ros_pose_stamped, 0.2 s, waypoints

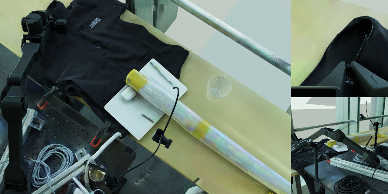R 587 372 60, 73 47 -50, 54 -84 0, 5. Camera 224 -410 1405, 23 17 -96, 59 -81 0
pose: {position: {x: 0.5873, y: 0.3716, z: 0.0596}, orientation: {x: -0.831, y: -0.242, z: -0.482, w: 0.140}}
gripper: {position: 0.0054}

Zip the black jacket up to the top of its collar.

pose: {position: {x: 0.5861, y: 0.3750, z: 0.0625}, orientation: {x: -0.825, y: -0.246, z: -0.488, w: 0.146}}
gripper: {position: 0.0000}
